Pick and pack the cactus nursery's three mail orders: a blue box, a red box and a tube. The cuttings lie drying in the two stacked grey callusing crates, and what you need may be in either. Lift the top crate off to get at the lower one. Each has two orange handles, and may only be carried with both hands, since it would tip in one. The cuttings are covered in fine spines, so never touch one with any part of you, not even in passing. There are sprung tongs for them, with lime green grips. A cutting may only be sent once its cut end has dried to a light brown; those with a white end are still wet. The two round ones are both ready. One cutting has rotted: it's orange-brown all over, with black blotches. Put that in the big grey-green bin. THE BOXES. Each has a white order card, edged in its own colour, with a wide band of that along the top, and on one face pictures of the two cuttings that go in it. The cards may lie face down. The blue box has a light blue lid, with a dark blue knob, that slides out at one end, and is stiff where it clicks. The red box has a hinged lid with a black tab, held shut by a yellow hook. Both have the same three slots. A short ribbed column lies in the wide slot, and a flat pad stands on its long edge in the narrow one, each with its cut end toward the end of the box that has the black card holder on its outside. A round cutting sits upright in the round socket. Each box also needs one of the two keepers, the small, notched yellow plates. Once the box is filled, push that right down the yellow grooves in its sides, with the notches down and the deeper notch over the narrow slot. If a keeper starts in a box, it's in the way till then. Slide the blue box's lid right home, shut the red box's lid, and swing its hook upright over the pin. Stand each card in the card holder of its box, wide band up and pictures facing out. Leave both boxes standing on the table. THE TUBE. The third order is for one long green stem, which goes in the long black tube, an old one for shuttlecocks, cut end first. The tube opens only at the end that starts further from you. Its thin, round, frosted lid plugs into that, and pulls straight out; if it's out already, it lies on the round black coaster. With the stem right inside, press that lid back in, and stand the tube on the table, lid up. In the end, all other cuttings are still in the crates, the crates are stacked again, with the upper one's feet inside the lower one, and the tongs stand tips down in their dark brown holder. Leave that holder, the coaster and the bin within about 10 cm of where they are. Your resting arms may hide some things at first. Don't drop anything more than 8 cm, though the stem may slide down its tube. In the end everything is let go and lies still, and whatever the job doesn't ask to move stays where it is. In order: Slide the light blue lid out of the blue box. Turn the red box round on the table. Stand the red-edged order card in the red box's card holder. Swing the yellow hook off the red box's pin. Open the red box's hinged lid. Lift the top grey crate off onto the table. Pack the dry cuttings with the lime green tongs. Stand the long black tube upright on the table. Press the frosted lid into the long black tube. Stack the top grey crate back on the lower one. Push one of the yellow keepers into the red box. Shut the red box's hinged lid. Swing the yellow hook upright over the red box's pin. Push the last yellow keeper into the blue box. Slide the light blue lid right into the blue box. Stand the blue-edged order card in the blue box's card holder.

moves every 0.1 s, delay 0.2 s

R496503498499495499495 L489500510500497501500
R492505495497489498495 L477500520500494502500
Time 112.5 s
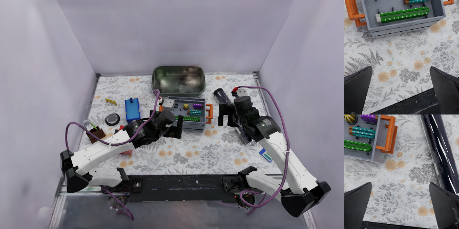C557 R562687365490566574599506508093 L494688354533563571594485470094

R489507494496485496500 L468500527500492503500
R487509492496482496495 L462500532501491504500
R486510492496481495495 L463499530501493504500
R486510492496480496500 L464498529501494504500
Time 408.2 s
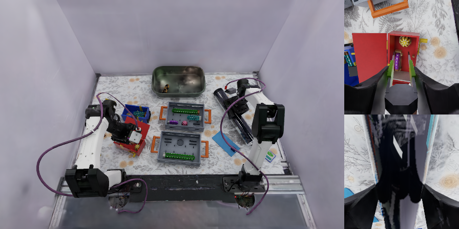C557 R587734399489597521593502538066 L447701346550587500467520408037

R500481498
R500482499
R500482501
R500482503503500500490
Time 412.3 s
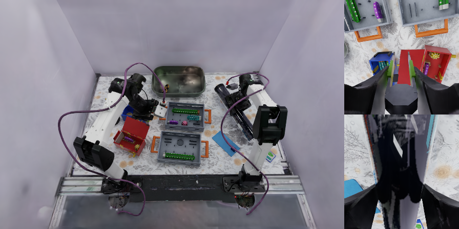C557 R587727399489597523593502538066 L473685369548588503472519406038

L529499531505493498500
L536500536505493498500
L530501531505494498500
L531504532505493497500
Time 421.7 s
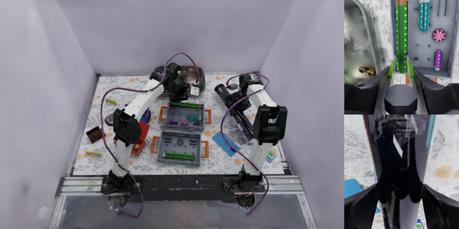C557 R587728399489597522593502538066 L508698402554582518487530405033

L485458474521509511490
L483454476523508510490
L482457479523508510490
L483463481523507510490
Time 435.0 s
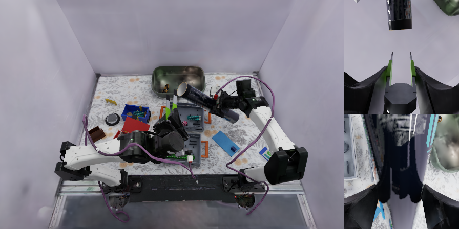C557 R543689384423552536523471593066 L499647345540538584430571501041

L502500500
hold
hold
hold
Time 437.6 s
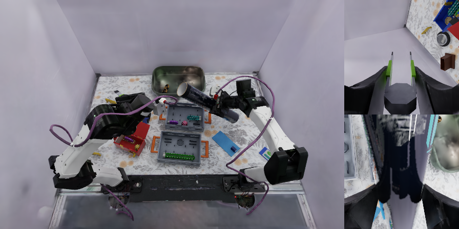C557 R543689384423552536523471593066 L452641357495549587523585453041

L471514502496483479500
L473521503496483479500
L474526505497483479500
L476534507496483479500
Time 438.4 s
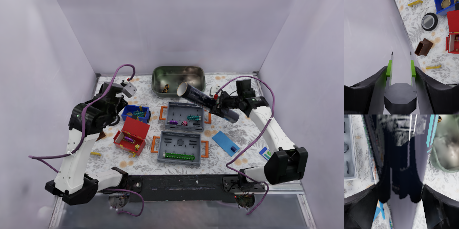C557 R543689384423552536523471593066 L427652359473561575568567470041

L480536514503483479500
L480535514505483479500
L479534515506483479500
L479533516507483480473
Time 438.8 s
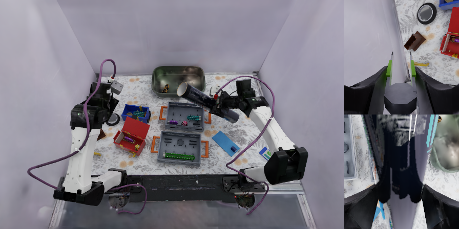C557 R543689384423552536523471593066 L416663360466567566583555487041

L479532517508483480473
L478532517508482480479
L477534518509482481487
L476536518509481481487
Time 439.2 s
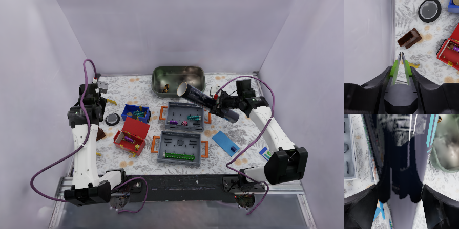C557 R543689384423552536523471593066 L407672361462570560591541509028

L476537519509481482487
L475535519510481482490
L474534519511481483490
L476533518512482484490
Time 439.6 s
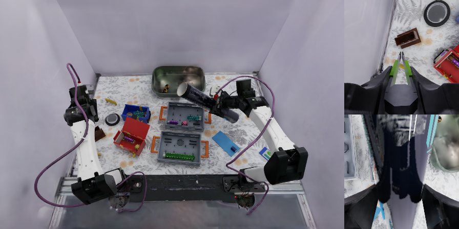C557 R543689384423552536523471593066 L397682363459574554591527532028

L479530517511484485490
L483525516511487487490
L490517514509492491490
L495517511508495493490
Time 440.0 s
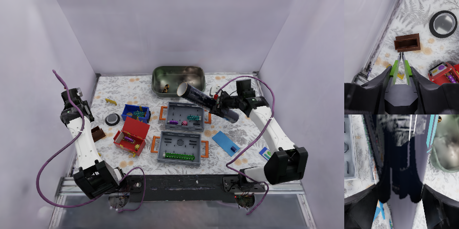C557 R543689384423552536523471593066 L389691365457576550584513552028

L498517509506498495490
L498519508505499495490
L498519506504499495490
L498517506504499496490
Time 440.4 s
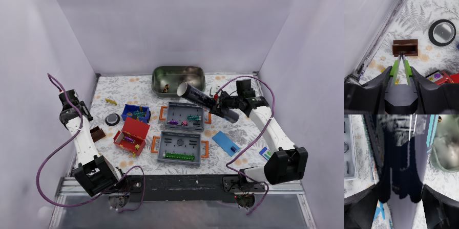C557 R543689384423552536523471593066 L387694366457575550581508557028

L498517506504499496490
L498517506504499496490
L497517505504499496490
L499515505503500496490
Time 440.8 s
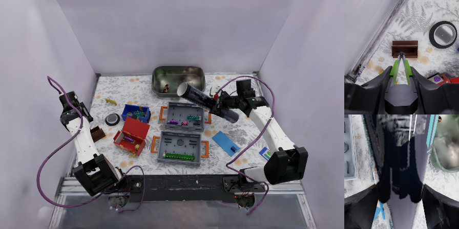C557 R543689384423552536523471593066 L386697367457575550580506560028

L500512504503501497490
L502510505503502497490
L502509504503502497490
L502509503502502497490
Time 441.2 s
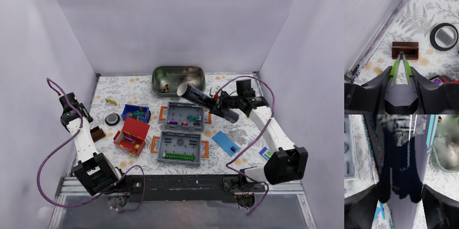C557 R543689384423552536523471593066 L385698367456575550579505561028

L502509503502502497490
L502507502502502498490
L502504502
L501501502
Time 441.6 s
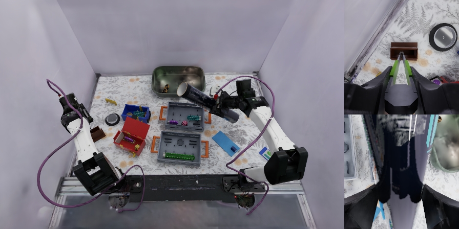C557 R543689384423552536523471593066 L385700367458575551579503561028

L500498501
L500498500
hold
hold
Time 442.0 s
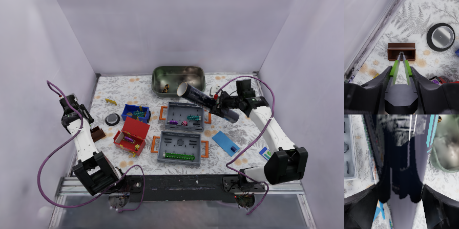C557 R543689384423552536523471593066 L386701368459575552580501560028

L500499498
L500499498
hold
hold
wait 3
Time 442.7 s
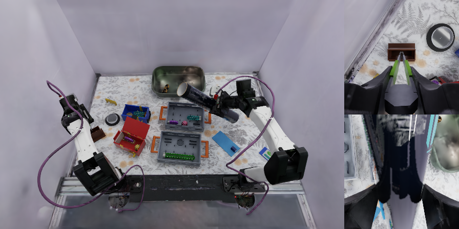C557 R543689384423552536523471593066 L386701368459574553580501560028

hold
L499502500497500501490
L498504501496500502490
L498507501496500501490
L498510502496501501490
L498513502497501500490
L499516503497501500490
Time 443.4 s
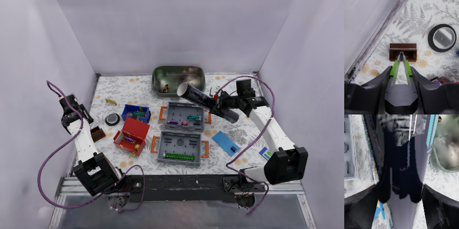C557 R543689384423552536523471593066 L385701367458574552579503561028

L499514504
L498512506
L497511506
L497510506
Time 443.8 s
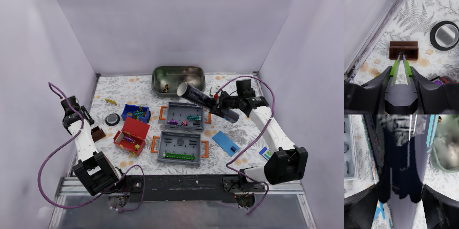C557 R543689384423552536523471593066 L385704367458576550579503561028

L498508505
L498506505
L498505505
L498505504
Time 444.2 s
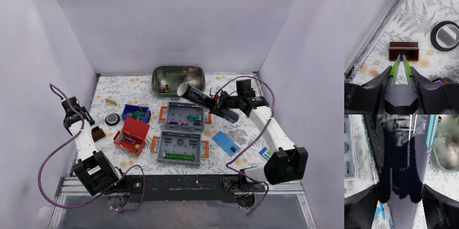C557 R543689384423552536523471593066 L385705367458575551579503561028

L499504504
L499504503
L500503503
L500500502
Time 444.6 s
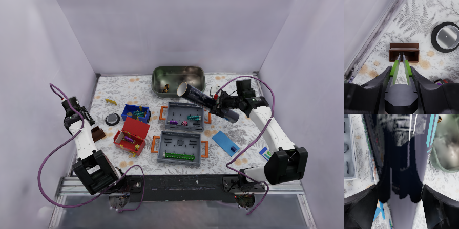C557 R543689384423552536523471593066 L385706368458576550579504561028

hold
hold
hold
L500504502
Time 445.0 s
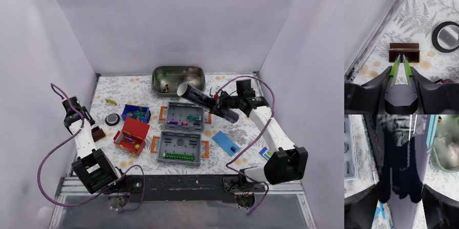C557 R543689384423552536523471593066 L385707368458576550580504560028

L499510502
L498515503
L498518503
L498512503
L498505503
L498500502501500501536
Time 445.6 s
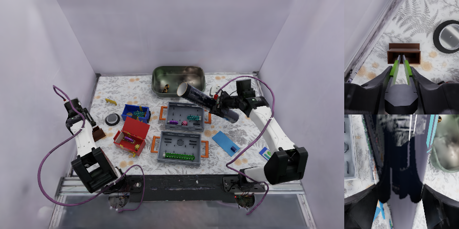C557 R543689384423552536523471593066 L384712368459577549580505560028

L498499502501500501536
L499499502501500500530
hold
hold
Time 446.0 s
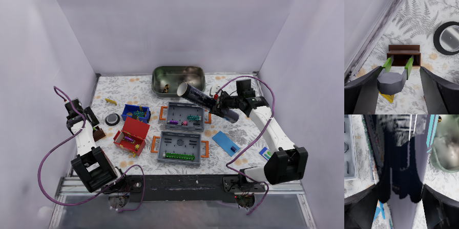C557 R543689384423552536523471593066 L384712369458575550580505560063

L501501498
L501501498
L506486492
L512470485
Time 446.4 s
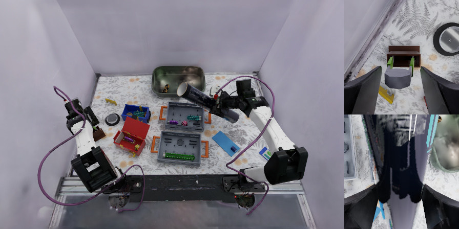C557 R543689384423552536523471593066 L384712369458575550580505560063

L516453480
L517435479
L517435493503498496495
L518447504500496490495
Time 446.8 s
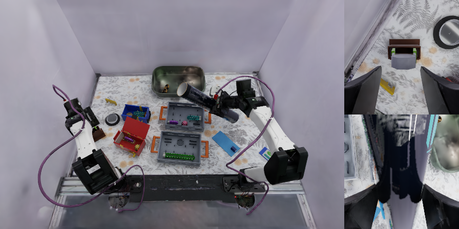C557 R543689384423552536523471593066 L386703366458576550580505560063

L520472518497493481488
L522492527495490475491
L524504530494487471485
L526503532494486471491
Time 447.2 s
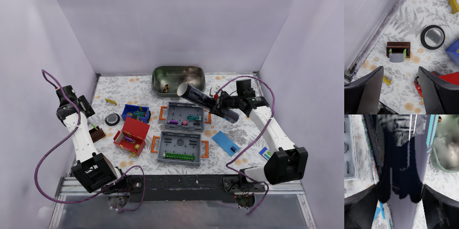C557 R543689384423552536523471593066 L389690372463578550578498562051

L526499533495484472486
L527498534495483472492
L527508530494482473489
L526517527493483475494
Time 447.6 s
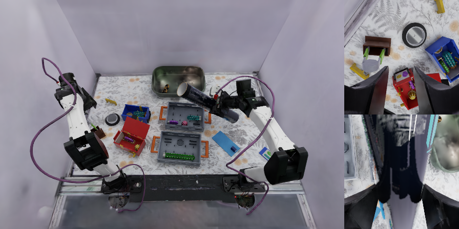C557 R543689384423552536523471593066 L393692385478589541569484571035

L523518518493485479500
L519522515494487483500
L516524515496488485500
L515529516497489487500
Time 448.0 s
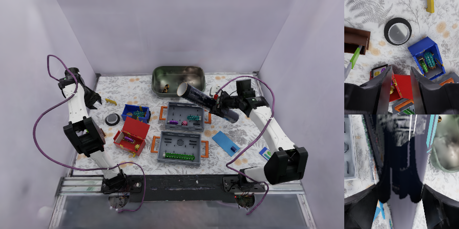C557 R543689384423552536523471593066 L398701393491594532555478581030

L512523513498491489500
L512530513497492490500
L511534512497492490500
L511538513497492491500
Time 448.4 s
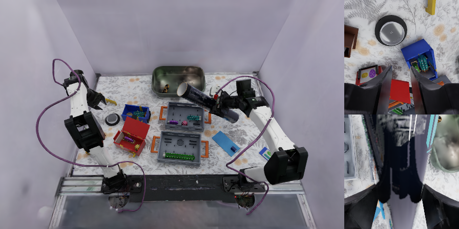C557 R543689384423552536523471593066 L400709397497596528547477585030

L510534510497494492500
L509529510498494493500
L508522510499495493500
L508520508498495494500
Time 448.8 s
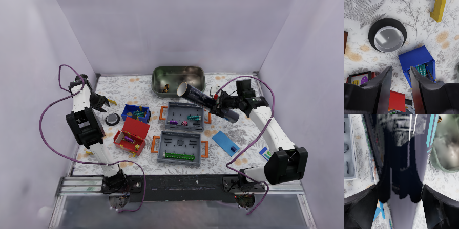C557 R543689384423552536523471593066 L401720400501597525541477588030

L509519506498495494500
L509517504497496494500
L509514502498496494500
L508511502498496495500
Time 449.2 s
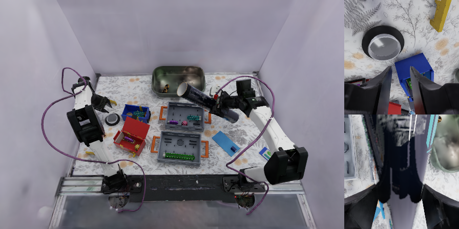C557 R543689384423552536523471593066 L402726402503597524538477590030

L508511501498496495500
L508511500497497495500
L508512500497497495500
L508510499497497495500
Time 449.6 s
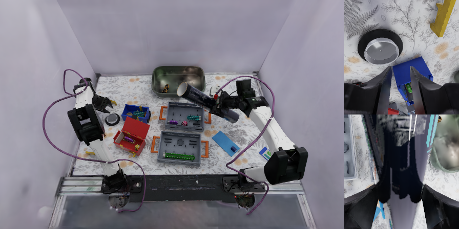C557 R543689384423552536523471593066 L402728404504597524536476590030

L508506498497498496500
L508503497498498496500
L508502496498498496500
L507502496498498496500
